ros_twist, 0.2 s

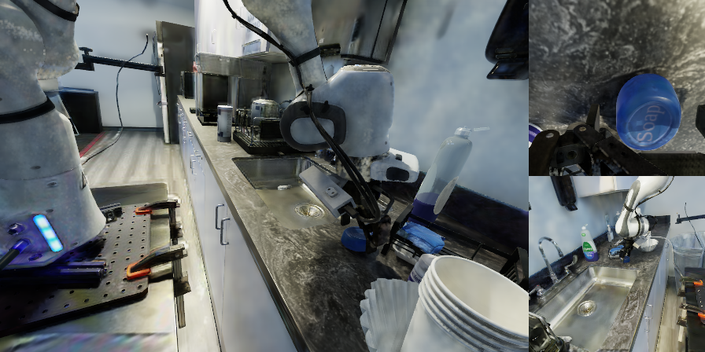R 574 -228 17, 28 -5 -96, 18 98 0, 87. Camera 194 -470 308, 43 81 -40, 90 -42 11

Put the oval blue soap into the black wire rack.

twist: {linear: {x: 0.000, y: 0.000, z: 0.000}, angular: {x: 0.02, y: -0.01, z: 0.00}}
gripper: {position: 0.048}
